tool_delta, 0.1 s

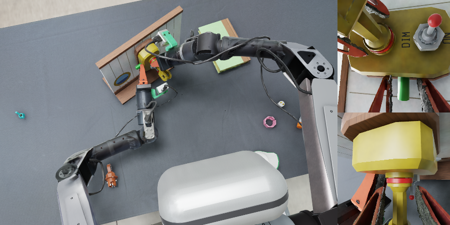R -36 833 400, -63 75 17, 69 45 56, 30. L -98 863 397, -10 -18 98, -13 98 17, 26. Camera 1029, 0 96 27, 100 0 0

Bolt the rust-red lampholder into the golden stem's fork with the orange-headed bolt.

R500501497500499500501 L499502496500500501501
